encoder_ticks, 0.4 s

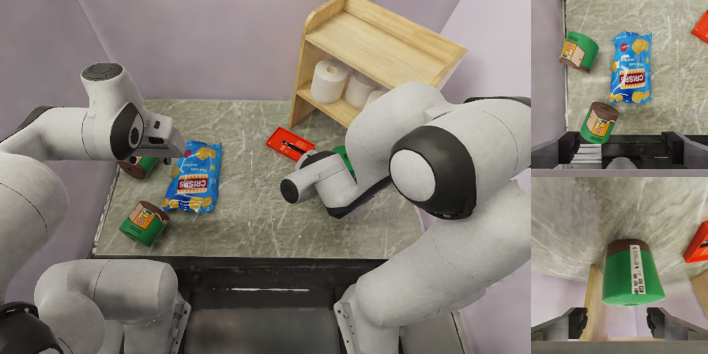R joints 13 9 12 -153 -94 122 25, 409 -250 137, 55 -66 -51, 78 63 3, 58. L joints 0 -39 -1 -159 0 120 46, 326 303 315, -1 2 -100, -2 -100 -2, 78. Camera -102 18 952, 51 -3 -86, -1 -100 3
2197,2147,2186,306,982,3431,2335,58,2051,1608,2038,236,2051,3416,2567,78

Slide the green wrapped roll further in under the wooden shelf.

2236,2414,2175,456,965,3313,2447,60,2051,1608,2038,236,2051,3416,2567,78
